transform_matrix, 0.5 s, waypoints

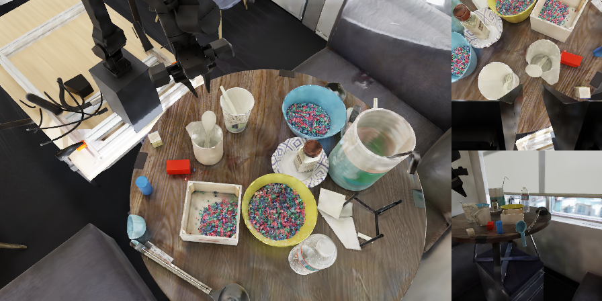R 369 16 183, 43 -8 -90, -43 -90 -13, 25. Camera 703 -281 744, -30 34 -89, 75 66 1
matrix: 0.795 -0.427 0.431 0.369 -0.439 -0.895 -0.078 0.016 0.419 -0.127 -0.899 0.183; gripper: 0.025

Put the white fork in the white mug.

matrix: 0.749 0.144 0.647 0.353 0.109 -0.990 0.093 0.077 0.654 0.001 -0.757 0.158; gripper: 0.026
